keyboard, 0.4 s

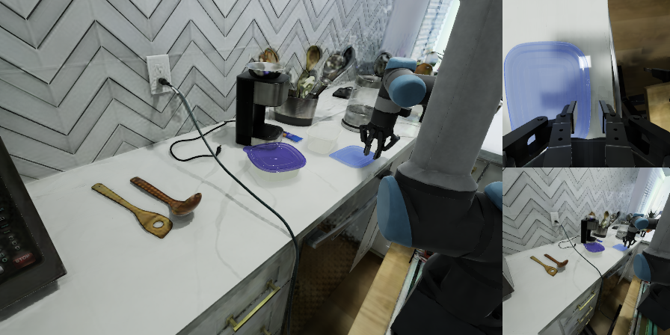R 438 431 805, 0 100 0, 63 0 -78, 26. Camera 477, 3 54 84, 100 -5 0

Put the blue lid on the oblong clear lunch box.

> f1 s1
